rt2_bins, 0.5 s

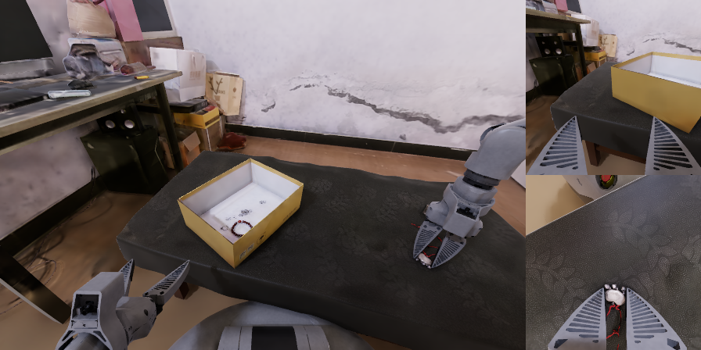R 384 -426 17, -12 11 -99, 67 74 0, 33. L 323 265 74, 91 1 -41, 0 -100 -2, 119. Base. Camera 42 24 538, 81 0 -58, 0 -100 0

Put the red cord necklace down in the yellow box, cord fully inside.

0 128 128 128 128 128 128 211 128 128 128 128 128 128 2 128 128 128
